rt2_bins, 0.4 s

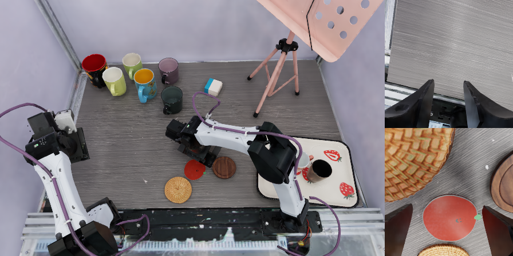R 232 5 33, 30 -19 -94, -52 -85 1, 86. L 179 391 176, 48 13 -87, 27 -96 1, 38. Camera -172 10 951, 50 2 -86, -1 -100 -2

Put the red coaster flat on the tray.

0 127 128 128 128 128 128 0 128 128 128 128 128 128 143
